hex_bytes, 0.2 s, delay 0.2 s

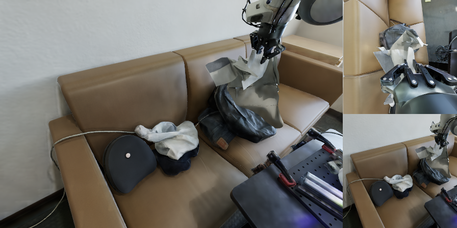R 363 236 614, 25 91 35, 52 18 -84, 25. Camera 754, 4 66 75, 100 -5 0

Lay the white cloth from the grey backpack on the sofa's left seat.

70C85D7E981F867791FFE
